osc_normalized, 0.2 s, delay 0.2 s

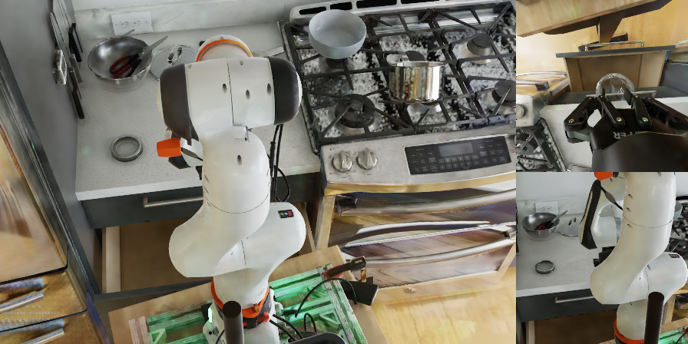R 342 -61 84, 0 0 -100, 23 97 0, 49. Camera -626 161 1381, 59 -19 -78, -30 -95 0

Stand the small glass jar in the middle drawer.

[-0.004, -0.010, -0.168, 0.000, -0.005, -0.003, -0.70]
